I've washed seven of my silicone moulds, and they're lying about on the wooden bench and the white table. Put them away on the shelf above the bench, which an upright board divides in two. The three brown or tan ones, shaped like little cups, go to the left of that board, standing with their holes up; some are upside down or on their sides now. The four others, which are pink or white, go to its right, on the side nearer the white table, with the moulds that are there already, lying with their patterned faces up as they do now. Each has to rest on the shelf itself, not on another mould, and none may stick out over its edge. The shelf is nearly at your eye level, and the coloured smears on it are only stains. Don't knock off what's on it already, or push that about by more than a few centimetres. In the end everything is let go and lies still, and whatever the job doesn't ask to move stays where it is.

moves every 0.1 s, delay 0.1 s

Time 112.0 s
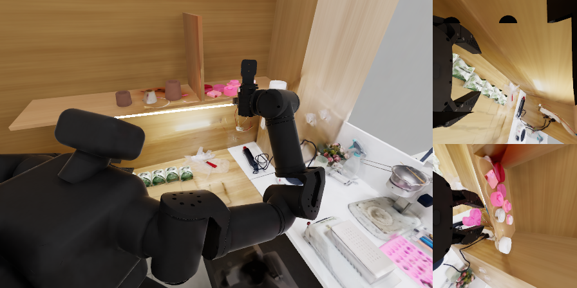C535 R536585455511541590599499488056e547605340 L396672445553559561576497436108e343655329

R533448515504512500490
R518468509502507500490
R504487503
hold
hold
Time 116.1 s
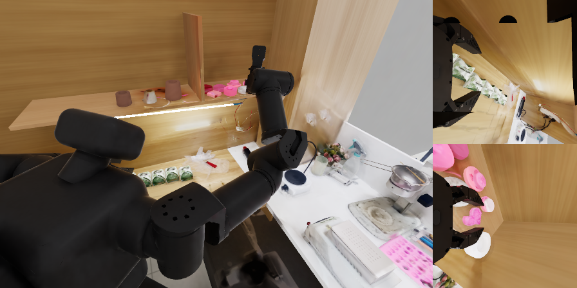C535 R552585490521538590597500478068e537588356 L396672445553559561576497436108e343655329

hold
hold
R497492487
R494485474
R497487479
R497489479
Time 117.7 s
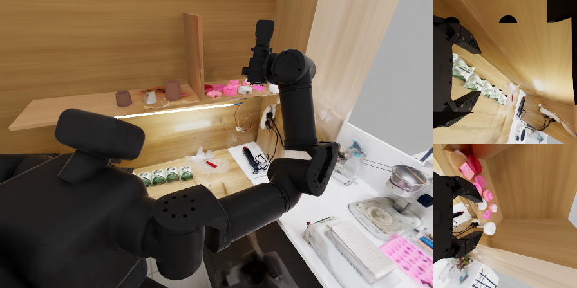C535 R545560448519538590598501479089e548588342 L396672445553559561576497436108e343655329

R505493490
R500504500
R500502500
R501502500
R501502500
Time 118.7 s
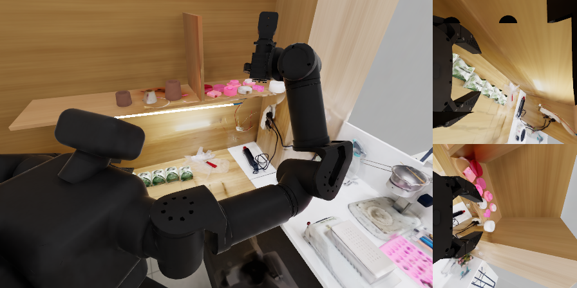C535 R546556443521538590598500478089e551585337 L396672445553559561576497436108e343655329

hold
hold
hold
hold
hold
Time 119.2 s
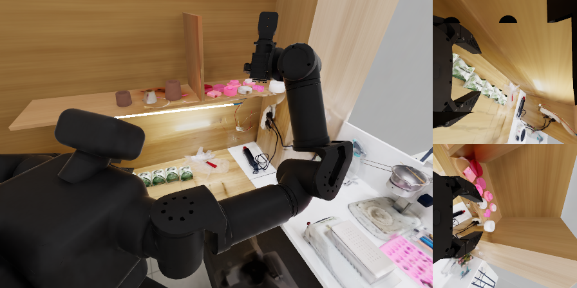C535 R546557443521538590598500478089e551585337 L396672445553559561576497436108e343655329

done
